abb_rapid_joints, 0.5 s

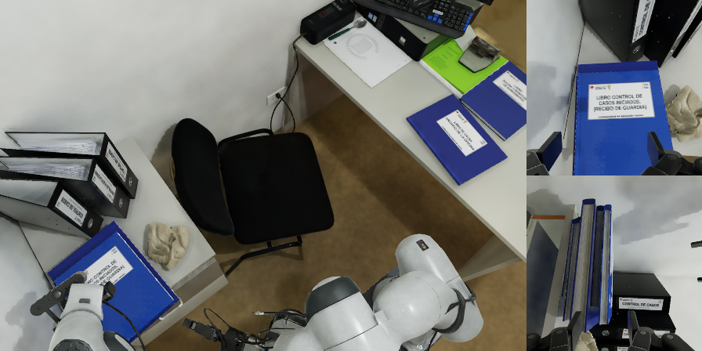R joints 78 41 -1 -131 -132 96 84, 324 234 75, 86 51 -1, 0 1 100, 52. L joints 1 -25 10 -156 3 162 6, 494 384 282, 50 3 -86, 4 -100 -1, 89. Camera 137 105 1358, 31 -23 -92, -60 -80 0
T_ROB_R: MoveAbsJ [77.9,41.3,-0.9,-131.0,-132.4,96.4,84.3], vmax, fine, tool0;
T_ROB_R: g_MoveTo 51.9;
T_ROB_L: MoveAbsJ [0.5,-24.7,10.1,-156.5,2.5,161.7,6.2], vmax, fine, tool0;
T_ROB_L: g_MoveTo 89.4;

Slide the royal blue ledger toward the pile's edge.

T_ROB_R: MoveAbsJ [77.8,42.9,-0.9,-129.6,-132.4,96.0,84.7], vmax, fine, tool0;
T_ROB_R: g_MoveTo 51.7;
T_ROB_L: MoveAbsJ [-6.9,-7.2,15.6,-148.1,-6.3,171.3,11.2], vmax, fine, tool0;
